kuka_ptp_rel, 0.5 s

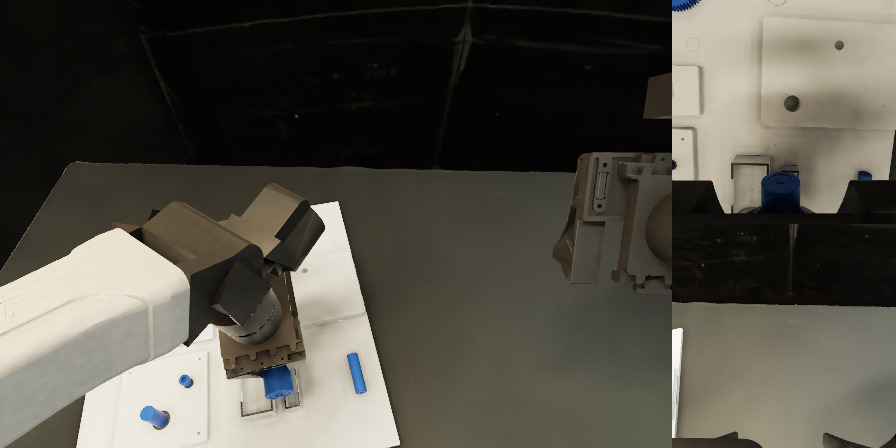R joints 1 72 70 -41 1 1, 336 -250 218, 73 -1 -68, -1 -100 0, 73. L joints -31 100 74 -55 -8 -46, 268 75 69, 21 4 -98, 26 -97 2, 29. Camera 131 -18 539, 59 5 -80, 3 -100 -3

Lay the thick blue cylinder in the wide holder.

L: PTP_REL {A1 2.79, A2 -1.58, A3 -3.79, A4 2.22, A5 0.90, A6 2.85}
L: GRIP(18.2)
